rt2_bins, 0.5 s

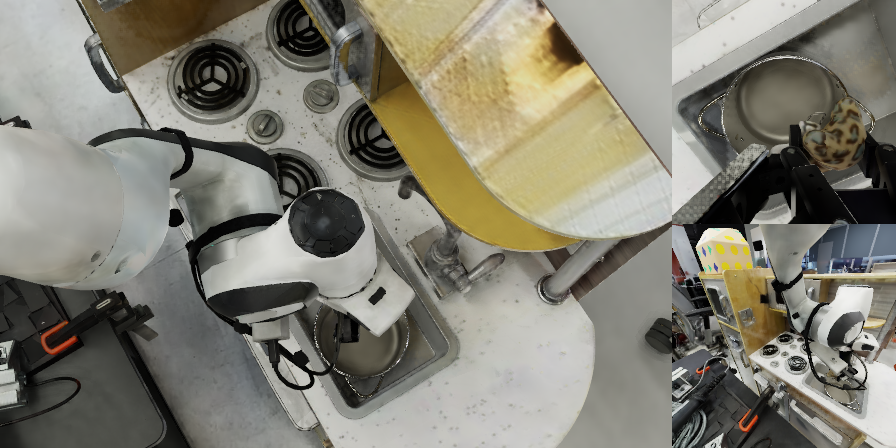R 616 -233 67, 5 -4 -100, 44 90 -1, 36. Camera 489 -432 1194, 14 25 -96, 87 -49 0

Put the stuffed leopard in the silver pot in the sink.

0 127 113 93 131 134 124 254
